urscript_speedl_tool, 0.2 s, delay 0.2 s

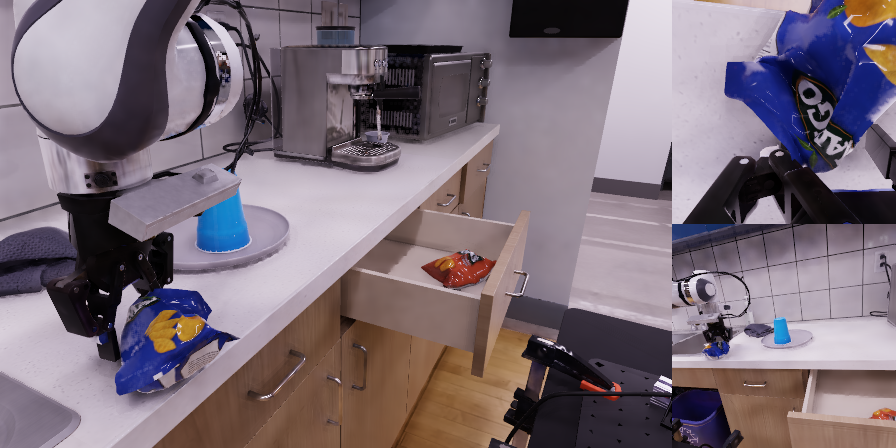R -217 293 426, 0 100 0, -35 0 -94, 57. Camera 317, 0 36 93, 100 0 0

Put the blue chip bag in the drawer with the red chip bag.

speedl(in_tool([0.043, 0.001, -0.003, 0.00, 0.00, 0.00]), a=5)
rq_move(86)
